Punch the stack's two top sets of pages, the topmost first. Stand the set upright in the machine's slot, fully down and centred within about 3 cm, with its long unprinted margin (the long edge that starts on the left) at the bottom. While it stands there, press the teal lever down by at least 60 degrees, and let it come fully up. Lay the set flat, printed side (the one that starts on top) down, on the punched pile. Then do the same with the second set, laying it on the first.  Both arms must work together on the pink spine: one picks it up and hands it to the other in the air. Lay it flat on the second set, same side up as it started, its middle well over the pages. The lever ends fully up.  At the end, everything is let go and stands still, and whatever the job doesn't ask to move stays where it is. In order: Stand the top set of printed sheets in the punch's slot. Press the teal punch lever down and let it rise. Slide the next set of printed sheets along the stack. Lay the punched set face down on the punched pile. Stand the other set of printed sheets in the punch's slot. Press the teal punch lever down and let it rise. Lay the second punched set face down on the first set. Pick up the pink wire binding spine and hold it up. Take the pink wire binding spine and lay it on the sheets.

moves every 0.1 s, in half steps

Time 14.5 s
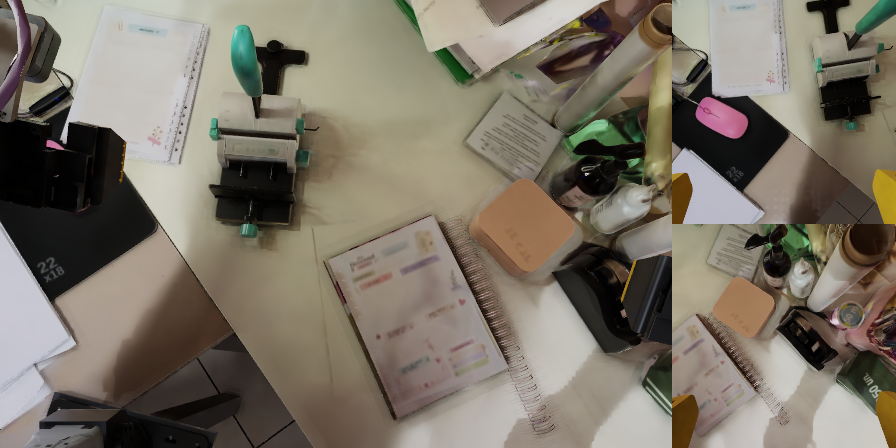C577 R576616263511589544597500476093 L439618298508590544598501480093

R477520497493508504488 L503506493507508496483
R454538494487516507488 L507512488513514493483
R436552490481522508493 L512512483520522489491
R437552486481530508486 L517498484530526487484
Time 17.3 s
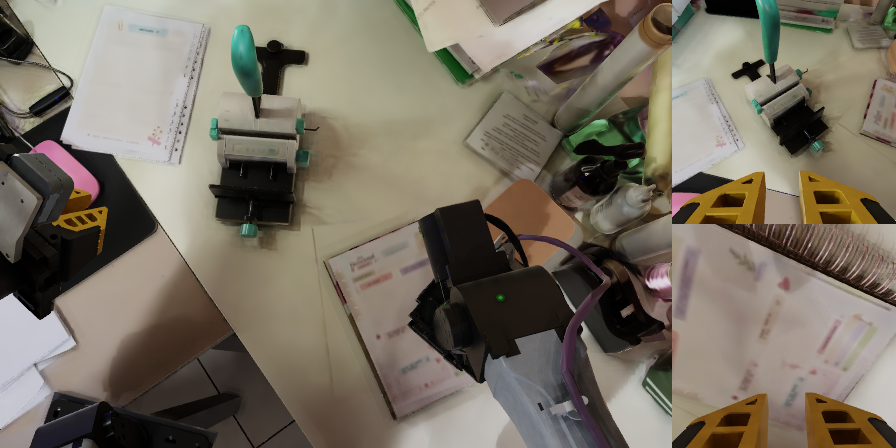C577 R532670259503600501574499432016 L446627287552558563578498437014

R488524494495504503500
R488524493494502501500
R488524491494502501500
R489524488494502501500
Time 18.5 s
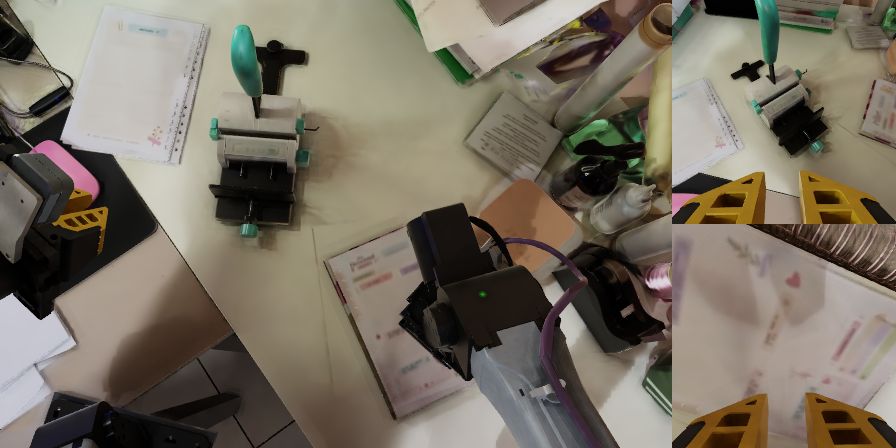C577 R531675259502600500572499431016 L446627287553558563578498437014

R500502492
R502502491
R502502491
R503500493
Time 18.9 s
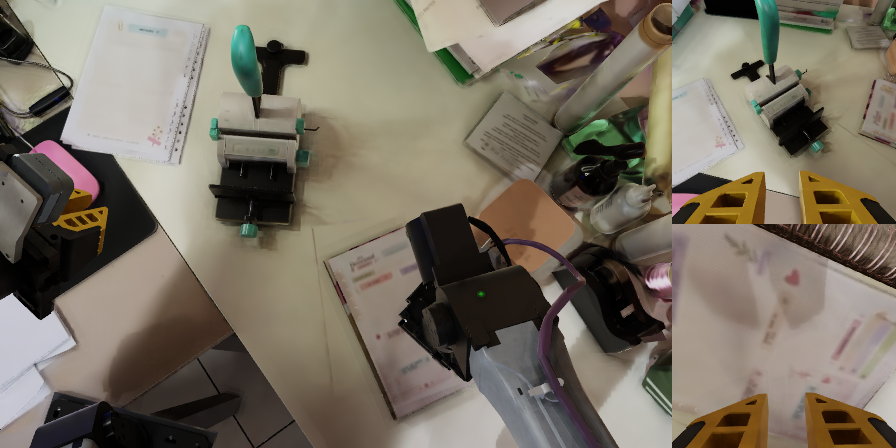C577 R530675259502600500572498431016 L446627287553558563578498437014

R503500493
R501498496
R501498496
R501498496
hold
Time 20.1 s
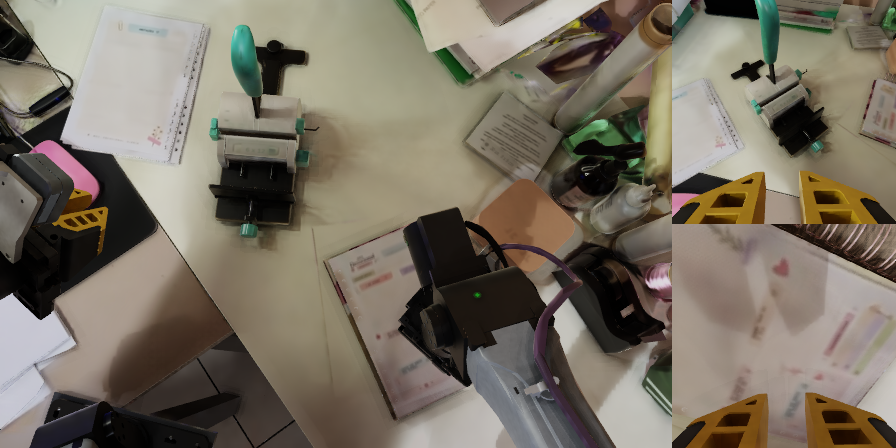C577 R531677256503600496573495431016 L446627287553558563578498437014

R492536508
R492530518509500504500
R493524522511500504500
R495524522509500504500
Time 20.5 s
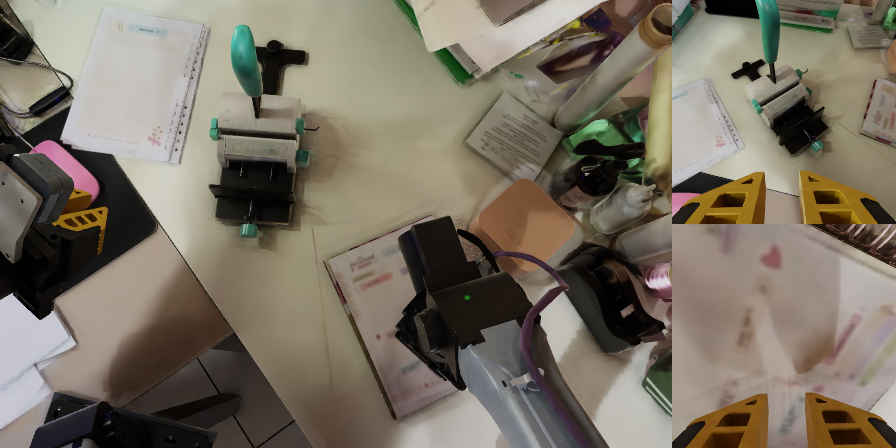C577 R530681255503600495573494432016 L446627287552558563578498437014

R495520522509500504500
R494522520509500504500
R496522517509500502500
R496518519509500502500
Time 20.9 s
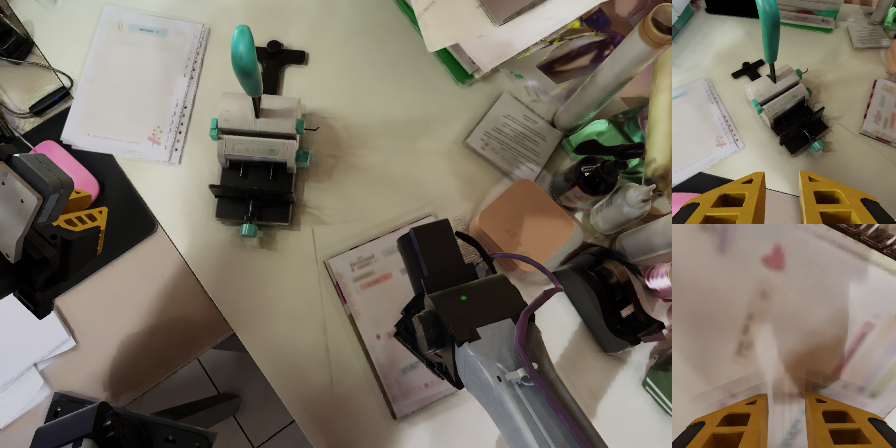C577 R530683255503600495573494432016 L446627287552558563578498437014

R496514519509500502500
R496508519509500502500
R496506517509500502500
R496506517507500503500
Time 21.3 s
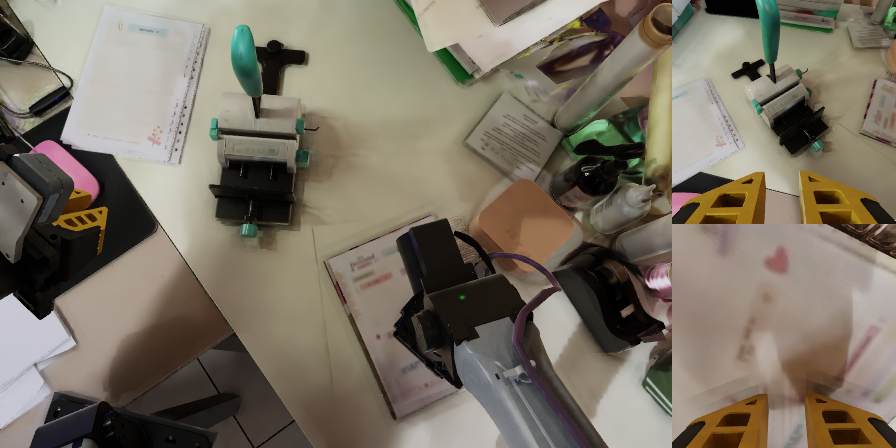C577 R530684256503600495573495432016 L446627287552558563578498437014

R496506517507500503500
R497506515507500503500
R498506511
R498504509
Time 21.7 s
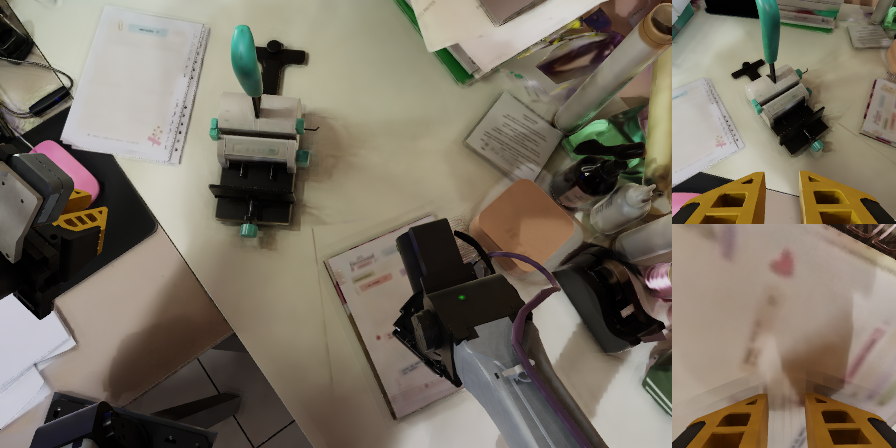C577 R530684256503600496573495432015 L446627287552558563578498437014

R500504508
R494504493
R491502479
R487502464
R484502448
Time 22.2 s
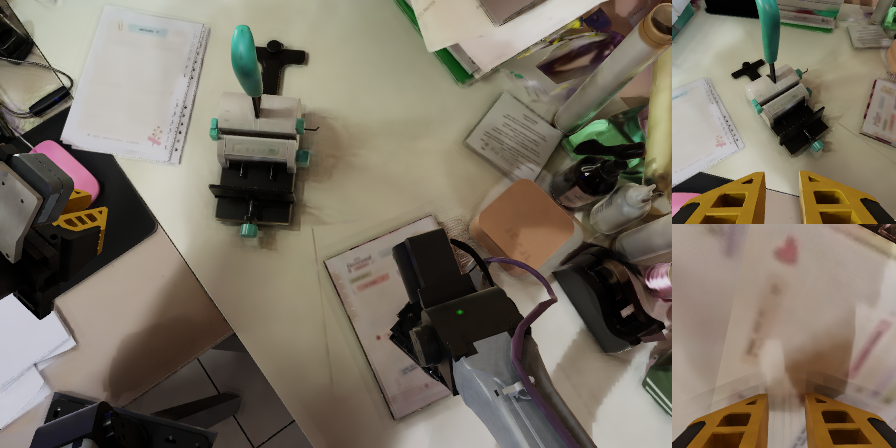C577 R528684255502600501573499432015 L446627287552558563578498437014

R486502438
R490504432494502499500
R498502445491504498500
R500502447491504498500
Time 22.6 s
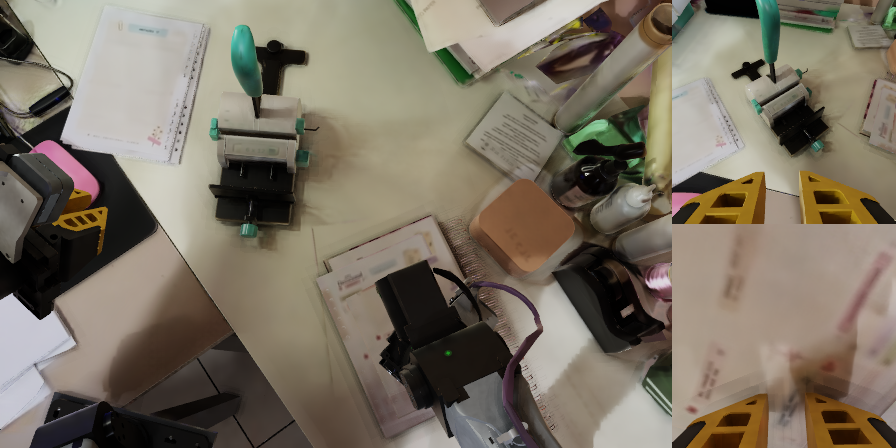C577 R526684249501600503574501432015 L446627287552558563578498437014

R502502448491504498500
R501502444491502496500
R505502452491502496500
R506502455489504496500
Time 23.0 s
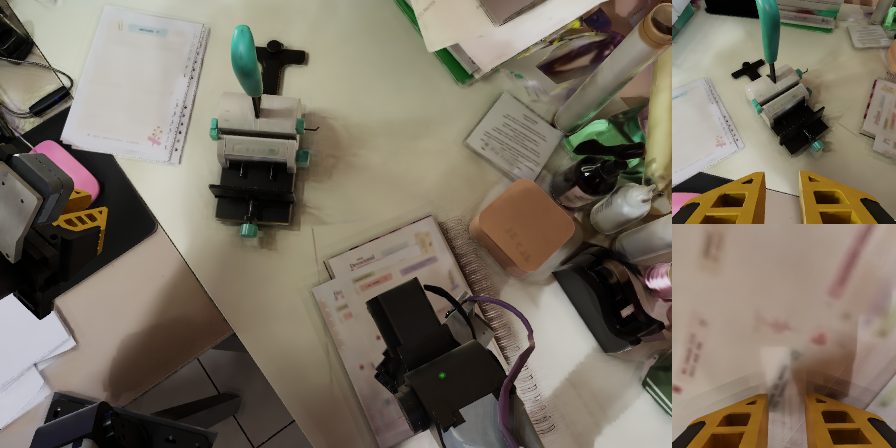C577 R524684246500600503573502432015 L446627287552558563578498437014

R508502455489504496500
R508502453489502496500
R508502455489502496500
R510502457488502494500
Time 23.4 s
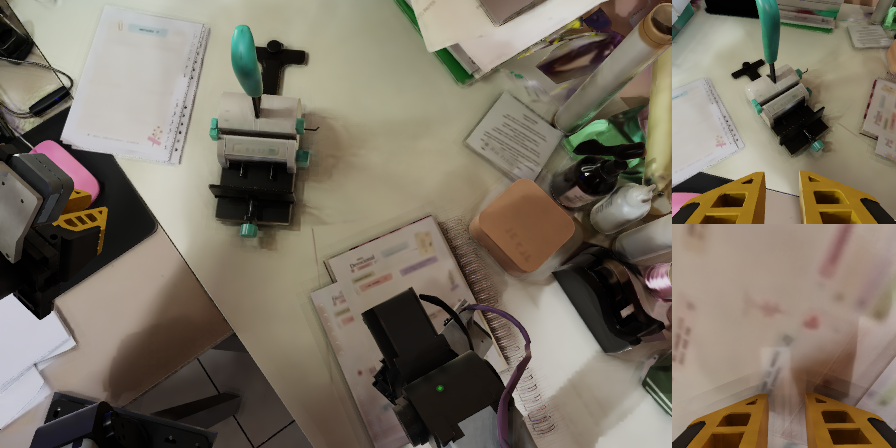C577 R524684244500600504573503432015 L446627287552558563578498437014

R510502455488502494500
R511502458488500494500
R514502462488500494500
R515502466488502494500
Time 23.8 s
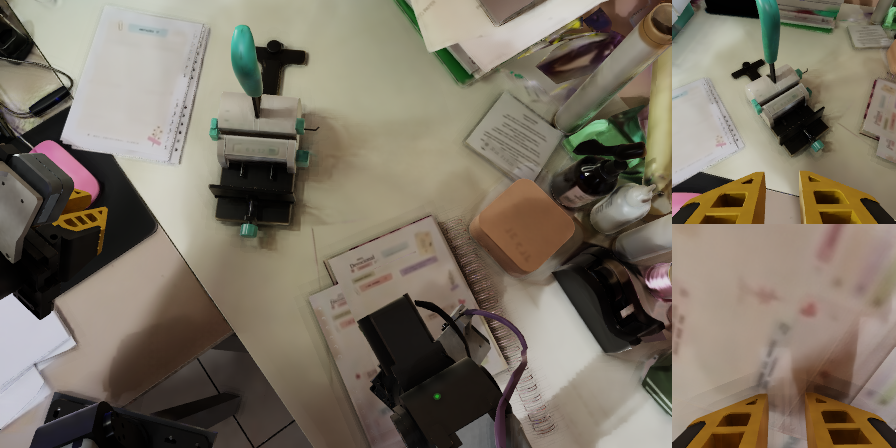C577 R523684242500600504573503432015 L446627287552558563578498437014

R515502466488502494500
R515502466488500494500
R515502466488500494500
R515502466488500494500
R517502467488500494500
R516500463488500494500
R518498461488500494500
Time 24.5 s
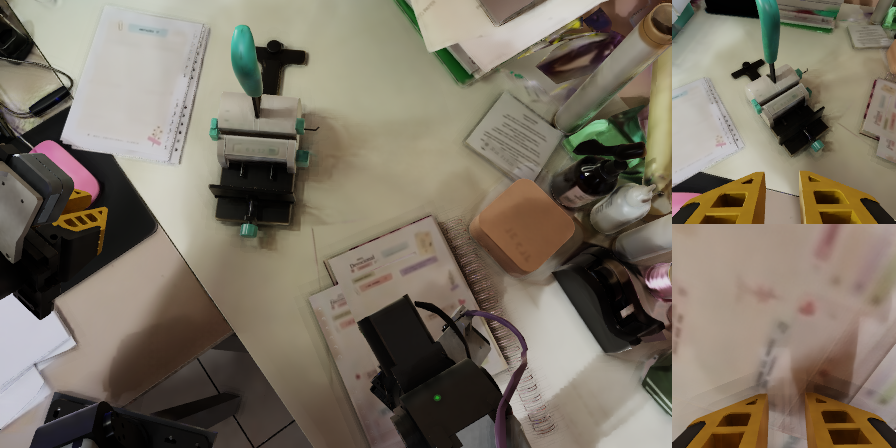C577 R523684242499600504573503431015 L446627287552558563578498437014

R518498461488500494500
R518498463488500494500
R517498465488500494500
R517498465488500494500
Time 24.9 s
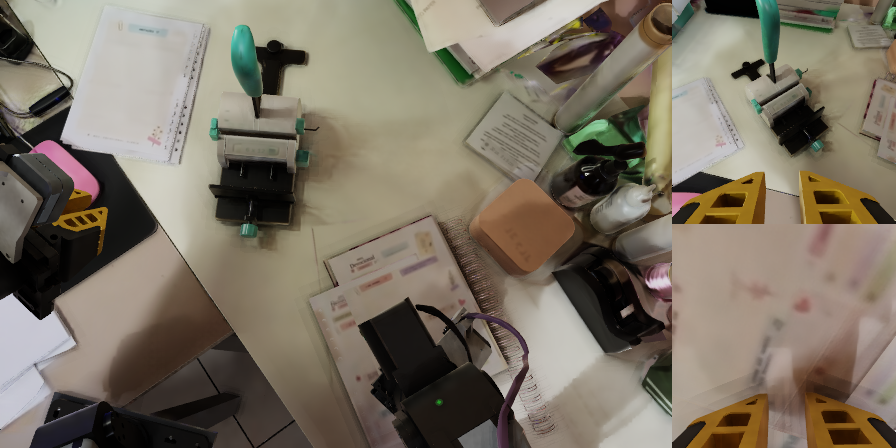C577 R523684242499600504573504431015 L446627287552558563578498437014

R517498467488500493500
R517498467488500493500
R516498470488500494500
R513498474491500496500
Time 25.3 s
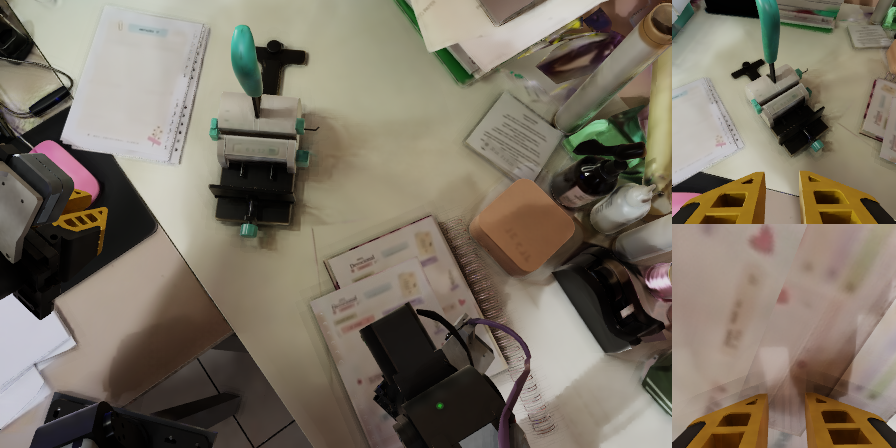C577 R524684239501600501573500431015 L446627287552558563578498437014

R509498484493500497500
R505498495
hold
R497498505
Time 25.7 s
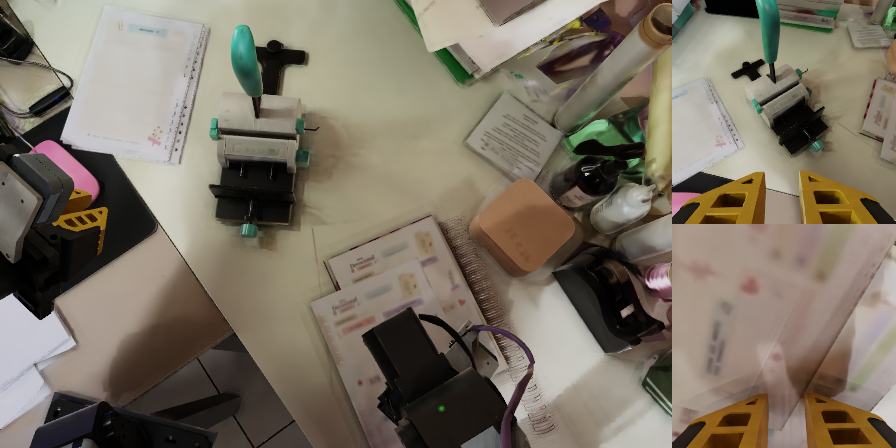C577 R525684237502600498573497431015 L446627287552558563578498437014

R497498507
R497498507
R497498507
R497498507
R497498507
R497498507
R497498507
R497498505
R497498505
R497498507
R497498505
R497498505
R497498505
R499488502
R500480498
R529472500511500510500
R558468501519498520500
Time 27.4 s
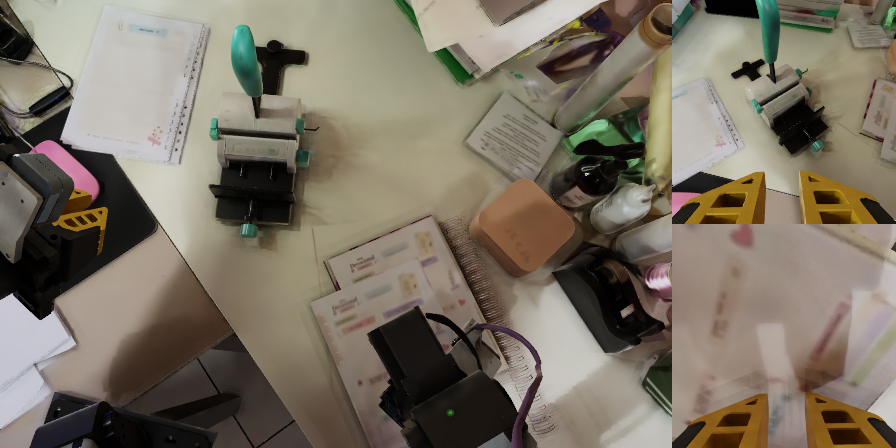C577 R527681238498600503571504430015 L446627287552558562578498437013

R559476497517498519500
R562490484515488519500
R556498483514482524500
R559498497521482530500
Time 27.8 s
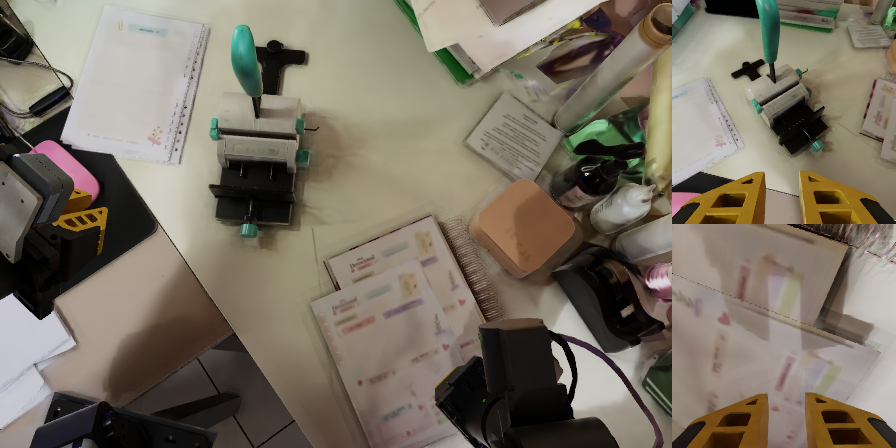C577 R539677240487598516565521427015 L446627287552558562578498437013

R547494508526478533500
R531498509531472536500
R524502507533470537500
R519506495538470538500
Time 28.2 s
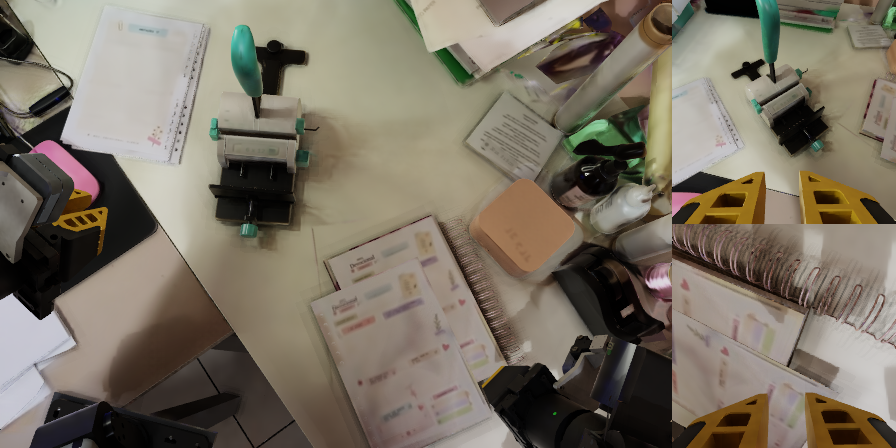C577 R550676241472592529560540431015 L446627287552558562578498437013

R516504488542472538500
R502504473544472539500
R486502464542472538500
R471498472535474529500
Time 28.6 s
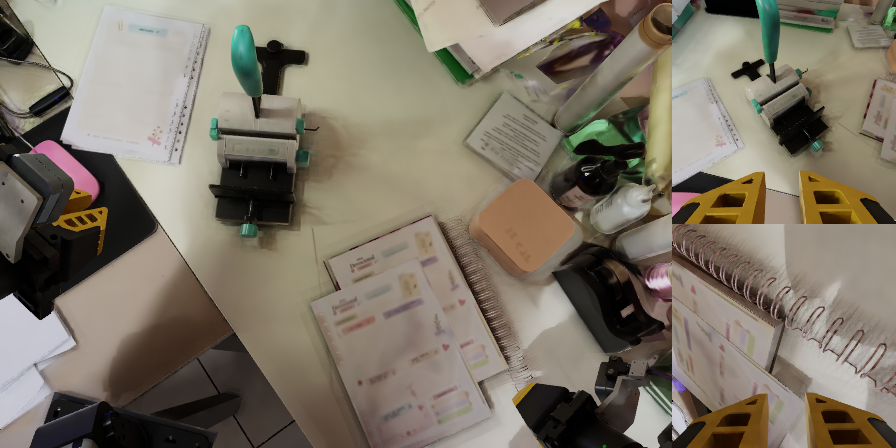C577 R556678237456580541553560440015 L446627287552558562578498437013

R465498475532476523500
R466498477527482520500
R471500474521488520500
R472500476517490519500
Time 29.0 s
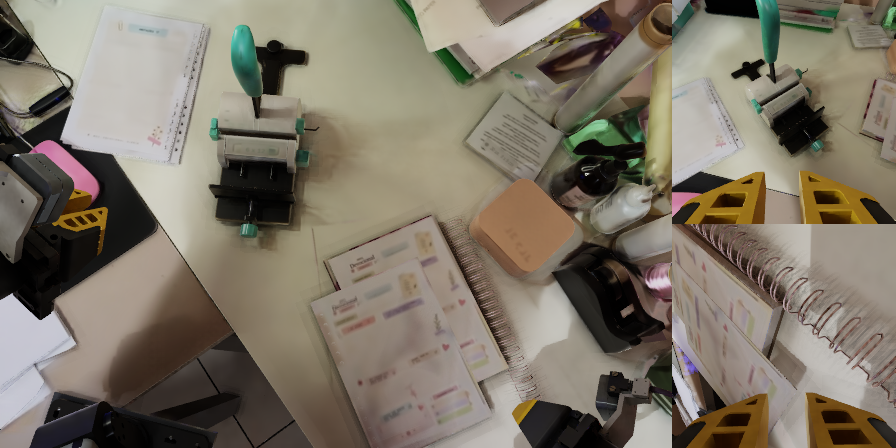C577 R556679234449572546553569450015 L446627287552558562578498437013

R470498478517490519500
R470498478515492519500
R470496478515494519500
R469494483512494518500
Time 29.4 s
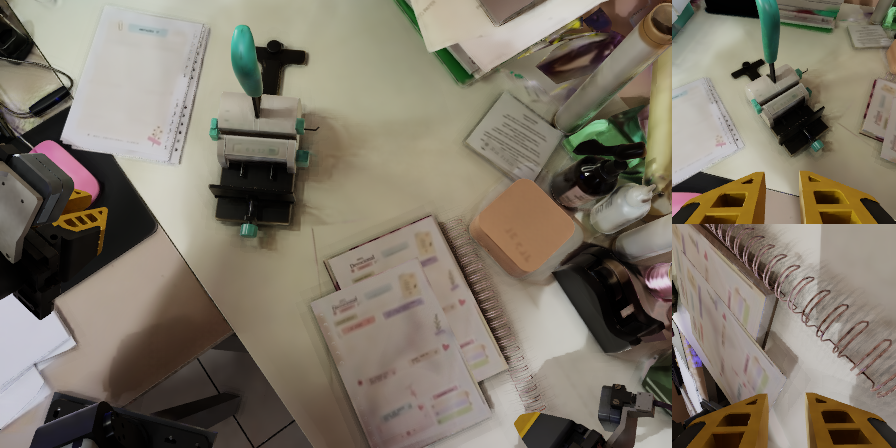C577 R556680232446568549551573455015 L446627287552558562578498437013

R469492489508494517500
R468492493506494515500
R468492495503498514500
R470492495501498514500
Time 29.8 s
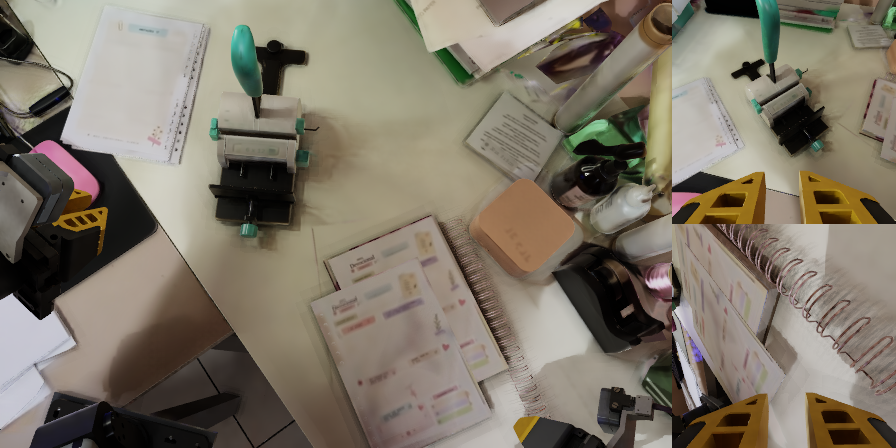C577 R556680231444566549552575458015 L446627287552558562578498437013

R470492495501500514500
R475492498501500514500
R484494500502500510500
R492496500501502506500
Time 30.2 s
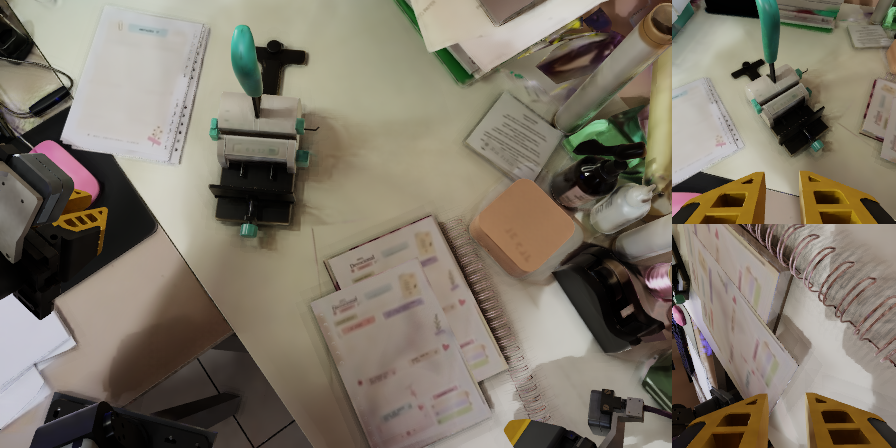C577 R553679230440563549548578459015 L446627287552558562578498437013

R496498501
hold
hold
hold
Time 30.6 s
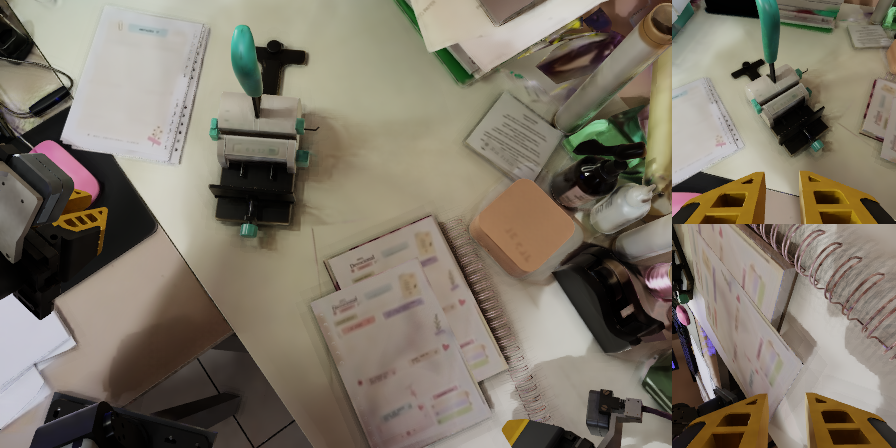C577 R552679230440562550547578459015 L446627287552558562578498437013

hold
R498516500
R494530501
R496530501
R506532507501502494500
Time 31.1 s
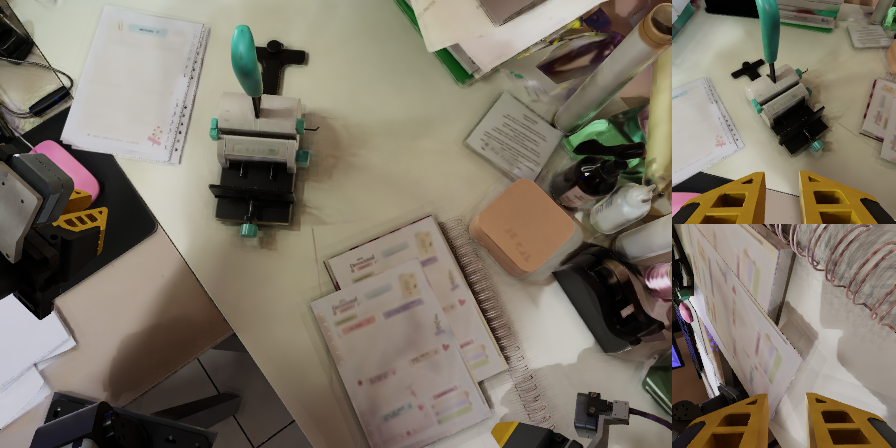C577 R549681229437560550544580458015 L446627287552558562578498437013

R511530512502502489500
R508528515502500491500
R506524515500500492500
R506518517501502494500
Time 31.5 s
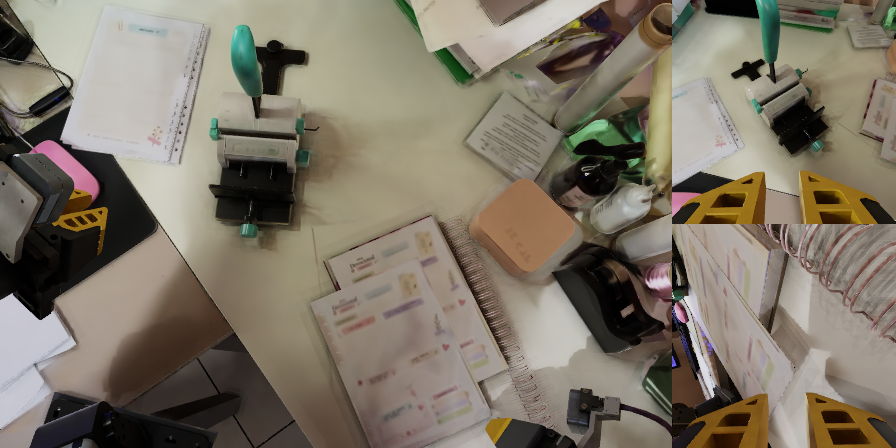C577 R548683230437561549545579459015 L446627287552558562578498437013

R504514518501504494500
R505512519502504491500
R505510521502504491500
R507508521504504489500
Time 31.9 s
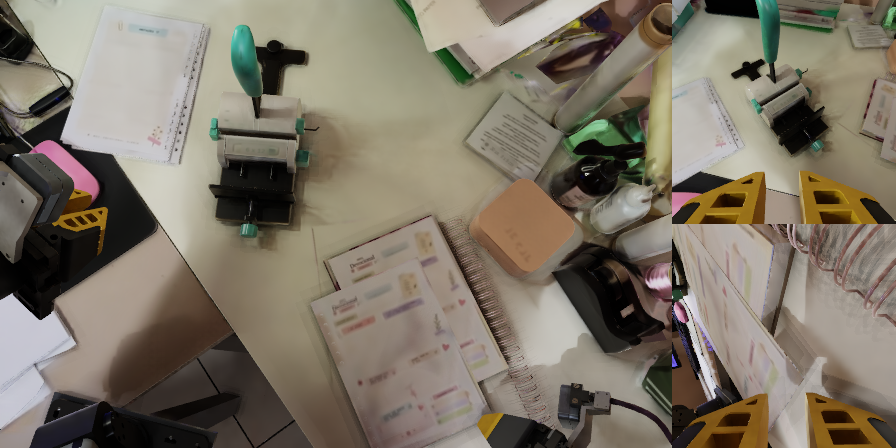C577 R546684232437561548544579458015 L446627287552558562578498437013

R507508521502504491500
R509508521502504491500
R509508521504504491500
R512508518504504491500
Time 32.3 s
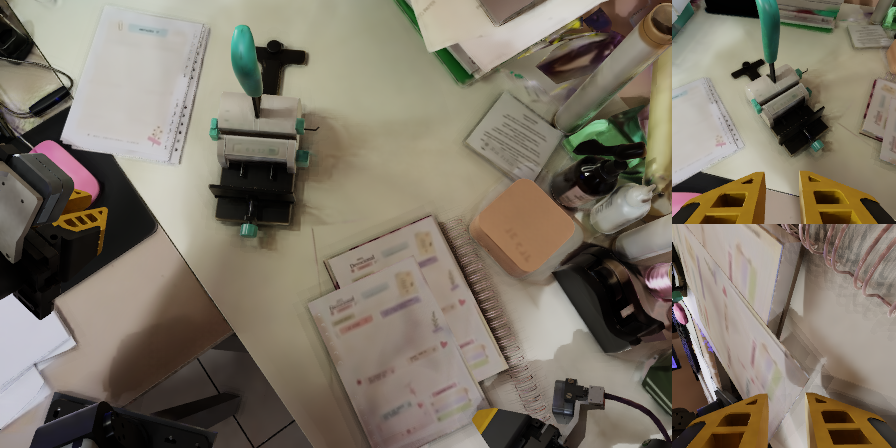C577 R545684233437561548544579457015 L446627287552558562578498437013

R514508515504504491500
R516508515504502491500
R515508513504502491500
R515508513506500490500
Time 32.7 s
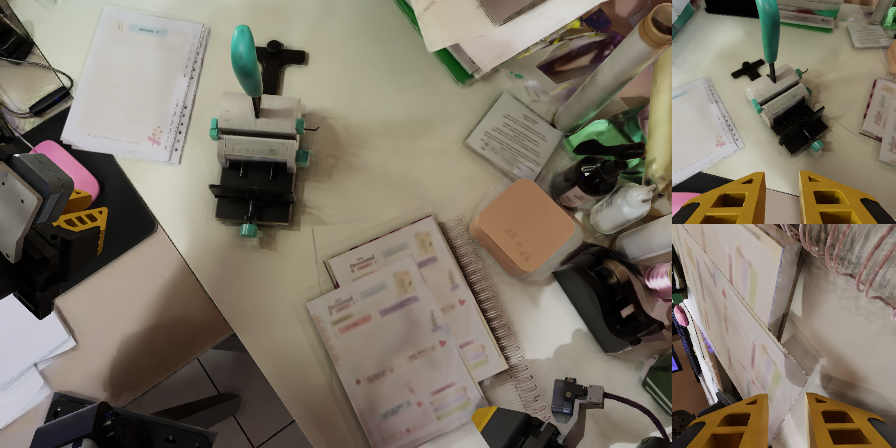C577 R545684233438561549544579457015 L446627287552558562578498437013

R515506513506500490500
R513506511504500491500
R510504508503500493500
R507502504
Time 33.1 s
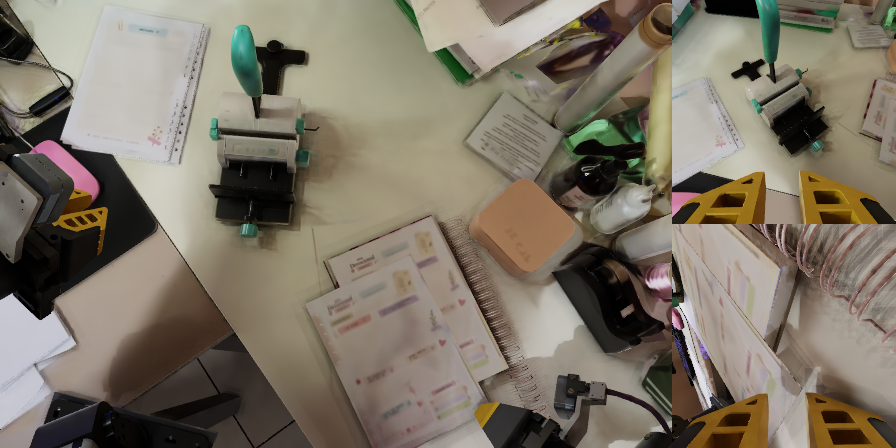C577 R546685234440562550546578458015 L446627287552558562578498437013

R505500503
hold
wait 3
R503502503
R508504508
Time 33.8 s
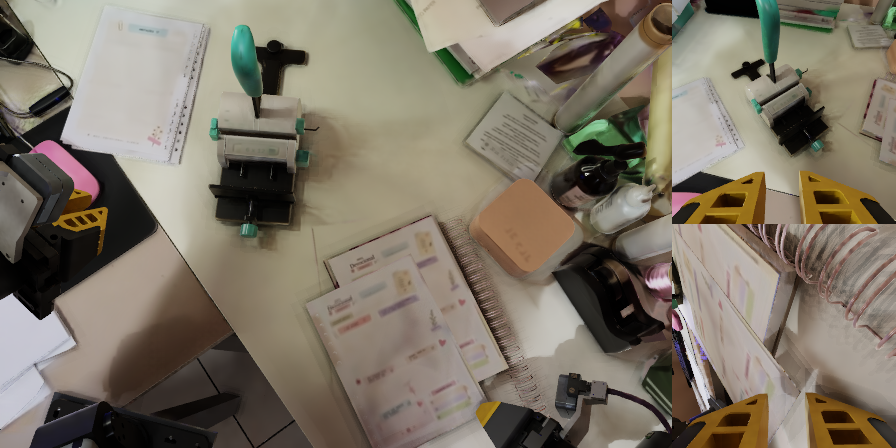C577 R546685235440563550547578458015 L446627287552558562578498437013

R508504508
R505502511
R501500514
R503500514
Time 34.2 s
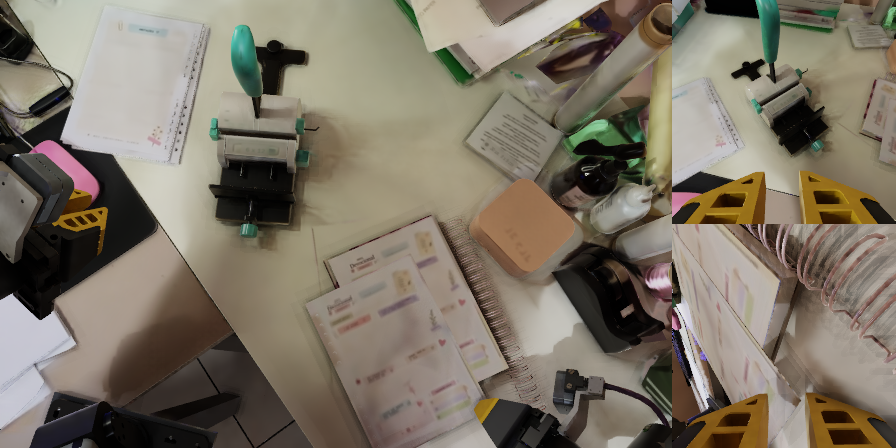C577 R546685236440563549547578458015 L446627287552558562578498437013

R505500511
R508498506
R505498505
R505498505
